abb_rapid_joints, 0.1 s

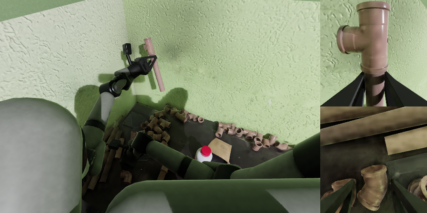R joints -1 -10 -56 -78 -29 59 -42, 353 223 28, -8 46 -88, 95 -23 -20, 52. L joints -15 18 -5 -91 49 16 -38, 687 89 383, 65 -73 20, -73 -54 42, 25. Torso joints 706. Base. Camera 65 58 694, 70 0 -71, -1 -100 -1
T_ROB_R: MoveAbsJ [-0.6,-10.2,-56.1,-77.8,-28.6,59.5,-42.1], vmax, fine, tool0;
T_ROB_R: g_MoveTo 52.3;
T_ROB_L: MoveAbsJ [-15.5,17.6,-5.3,-90.8,49.2,16.0,-38.4], vmax, fine, tool0;
T_ROB_L: g_MoveTo 25.1;
Set_torso [705.8];
Set_base [0.0,0.0,0.0];

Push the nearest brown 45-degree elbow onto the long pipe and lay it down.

T_ROB_R: MoveAbsJ [-0.5,-10.6,-55.7,-76.8,-28.8,58.4,-41.9], vmax, fine, tool0;
T_ROB_L: g_MoveTo 0.0;
